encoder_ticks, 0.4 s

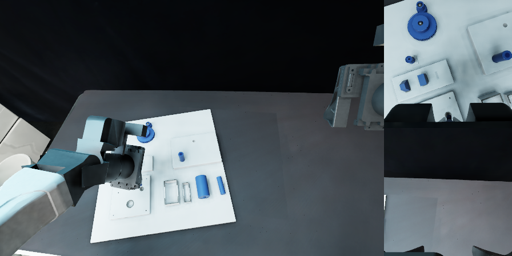R joints 0 73 72 -41 0 0, 342 -253 233, 74 -1 -67, -1 -100 0, 73. L joints -8 73 43 -35 0 0, 248 216 66, 43 -6 -90, -14 -99 0, 10. Camera 90 9 561, 56 12 -82, 7 -99 -9
2045,2882,2868,1581,2051,2047,73,1958,2882,2543,1650,2045,2047,10

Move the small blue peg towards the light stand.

2045,2882,2868,1581,2051,2047,73,1959,2914,2545,1650,2045,2048,0
